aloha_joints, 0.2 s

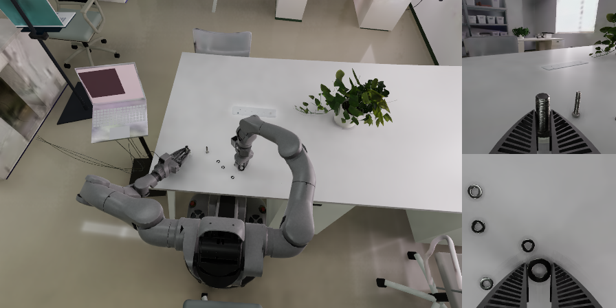R joints 14 -12 -124 -66 129 -63 -15, 513 -62 15, 0 0 -100, 63 -77 0, 33. L joints 4 71 151 -96 -72 -54 7, 559 260 66, 84 -47 -27, -49 -87 0, 18. Camera -170 -23 1293, 51 2 -86, 8 -100 3
[0.070, 1.247, 2.640, -1.667, -1.261, -0.935, 0.126, 0.15, 0.236, -0.201, -2.173, -1.144, 2.258, -1.102, -0.266, 0.27]

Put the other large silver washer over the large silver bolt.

[0.074, 1.244, 2.640, -1.668, -1.256, -0.939, 0.132, 0.00, 0.236, -0.201, -2.173, -1.143, 2.258, -1.102, -0.266, 0.23]
